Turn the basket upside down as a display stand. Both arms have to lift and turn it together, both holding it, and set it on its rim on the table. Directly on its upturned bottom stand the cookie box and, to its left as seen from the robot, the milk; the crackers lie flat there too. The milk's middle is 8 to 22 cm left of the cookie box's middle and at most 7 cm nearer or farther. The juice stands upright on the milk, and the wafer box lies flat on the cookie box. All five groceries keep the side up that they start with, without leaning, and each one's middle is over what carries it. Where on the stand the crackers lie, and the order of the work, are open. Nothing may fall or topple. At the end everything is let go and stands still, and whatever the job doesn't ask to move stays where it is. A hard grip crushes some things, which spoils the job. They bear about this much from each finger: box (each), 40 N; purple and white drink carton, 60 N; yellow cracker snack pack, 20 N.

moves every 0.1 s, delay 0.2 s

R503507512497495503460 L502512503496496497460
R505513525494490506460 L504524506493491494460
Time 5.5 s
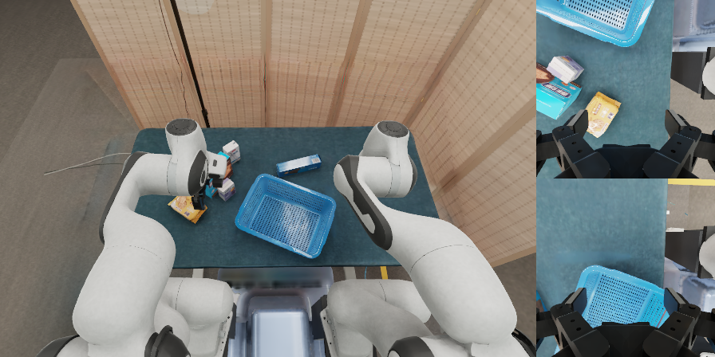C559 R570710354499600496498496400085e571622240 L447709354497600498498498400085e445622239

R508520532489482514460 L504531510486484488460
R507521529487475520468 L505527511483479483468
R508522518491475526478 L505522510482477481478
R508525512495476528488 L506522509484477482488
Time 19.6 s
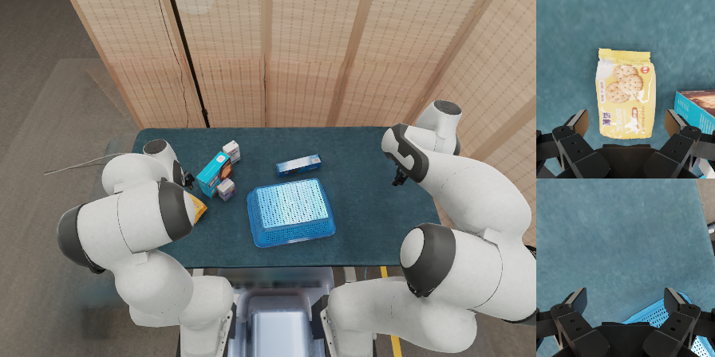C559 R615717382500600500462500407085e580616274 L413757378500600499556500583085e439618295

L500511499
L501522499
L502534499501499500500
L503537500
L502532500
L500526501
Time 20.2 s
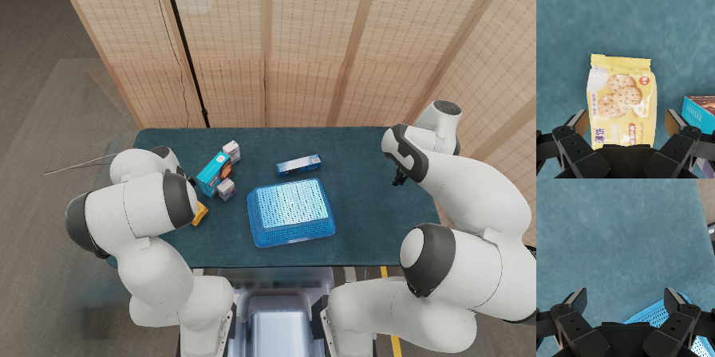C559 R615717382500600500462500407085e580616274 L413767377500600499556500583085e438621302

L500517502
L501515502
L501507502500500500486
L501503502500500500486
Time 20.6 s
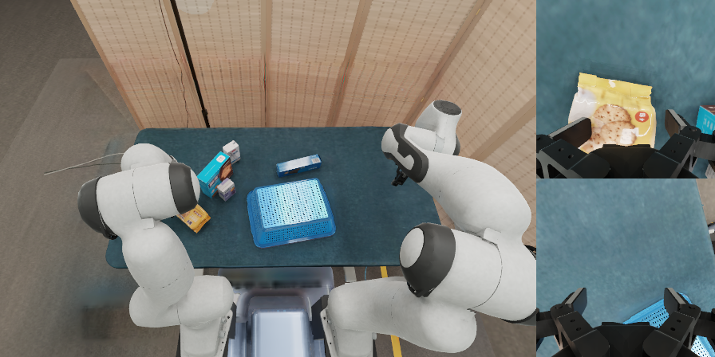C559 R615717382500600500462500407085e580616274 L413777377500600500555500583085e437625311

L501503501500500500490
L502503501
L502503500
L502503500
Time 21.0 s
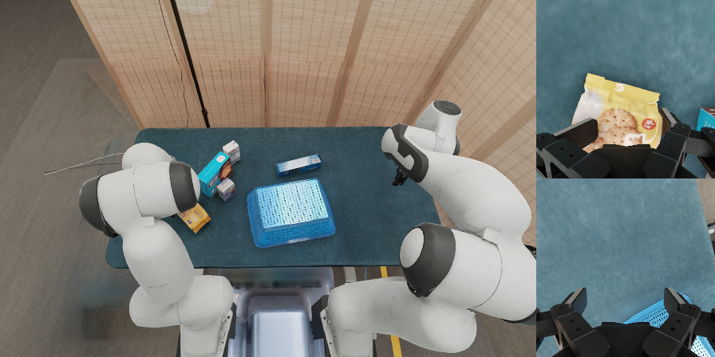C559 R615717382500600500462500407085e580616274 L413778377500600500555500583071e437625312

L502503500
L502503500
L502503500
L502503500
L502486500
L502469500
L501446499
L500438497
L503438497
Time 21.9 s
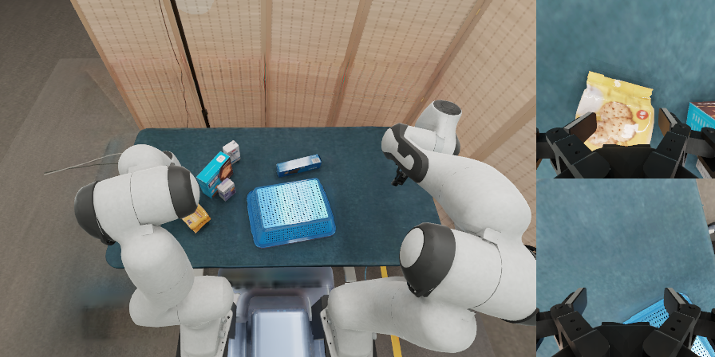C559 R615717382500600500462500407085e580616274 L413769378500600500555500583071e438622305

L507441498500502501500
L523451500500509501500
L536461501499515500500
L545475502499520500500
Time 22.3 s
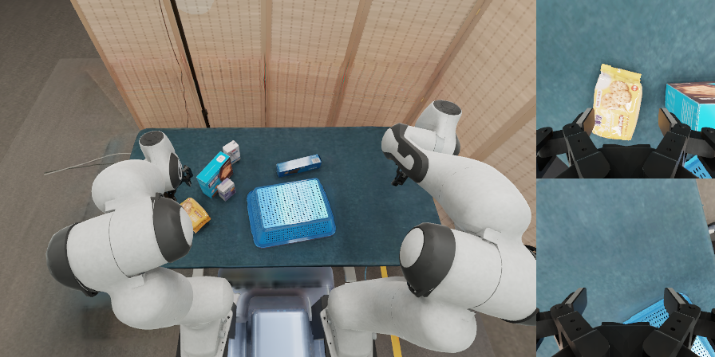C559 R615717382500600500462500407085e580616274 L415743378500600501559499581071e440616283

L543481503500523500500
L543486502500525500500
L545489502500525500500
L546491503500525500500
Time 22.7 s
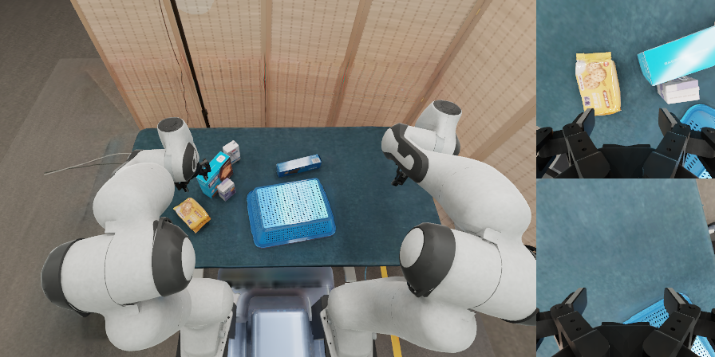C559 R615717382500600500462500407085e580616274 L433733379500600500582500558071e442615274

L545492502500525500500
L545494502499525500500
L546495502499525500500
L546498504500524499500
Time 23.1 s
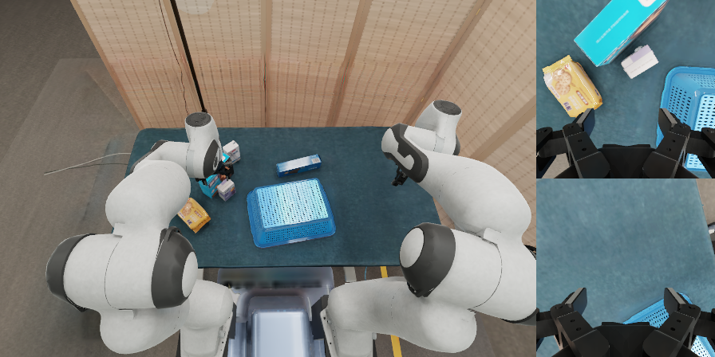C559 R615717382500600500462500407085e580616274 L453729381500600500598500521071e444615274

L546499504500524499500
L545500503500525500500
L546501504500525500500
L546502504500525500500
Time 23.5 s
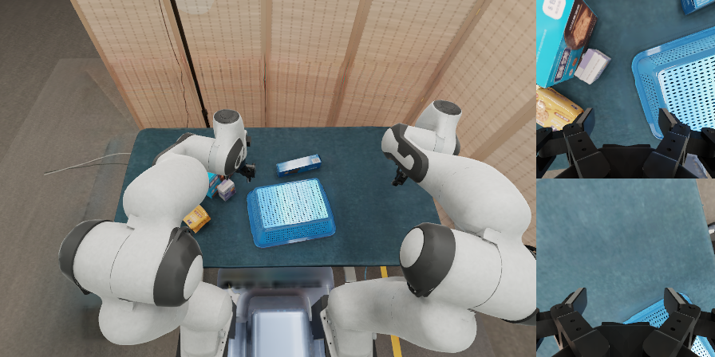C559 R615717382500600500462500407085e580616274 L473728383500600500598500483071e446615277

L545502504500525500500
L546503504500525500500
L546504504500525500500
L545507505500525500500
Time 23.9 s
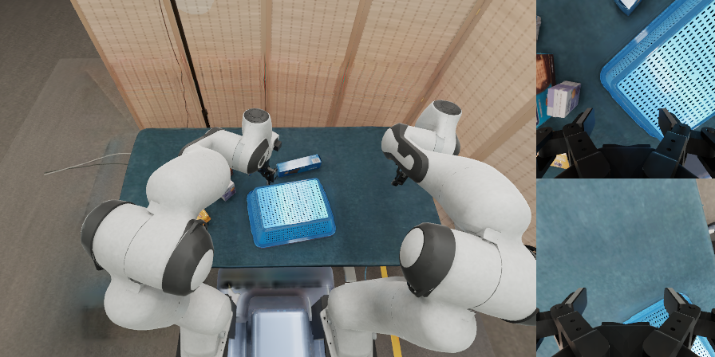C559 R615717382500600500462500407085e580616274 L493729384500600500584500446071e451616284

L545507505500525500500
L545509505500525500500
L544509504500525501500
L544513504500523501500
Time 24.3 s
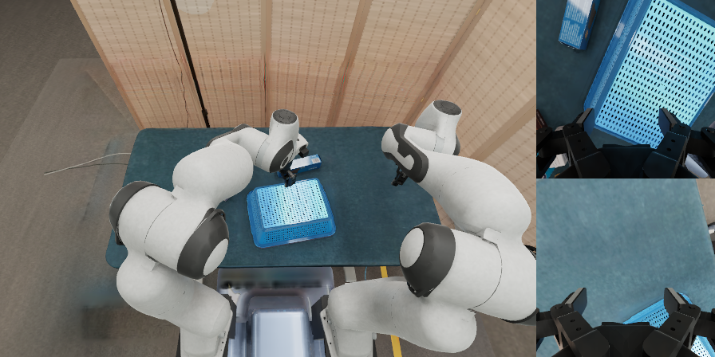C559 R615717382500600500462500407085e580616274 L513732386501600500556500417071e457619293

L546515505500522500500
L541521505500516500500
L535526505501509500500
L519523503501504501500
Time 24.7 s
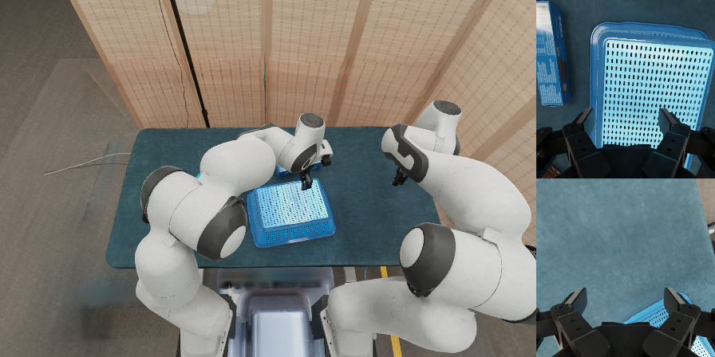C559 R615717382500600500462500407085e580616274 L533738387500600499525499403071e465623303

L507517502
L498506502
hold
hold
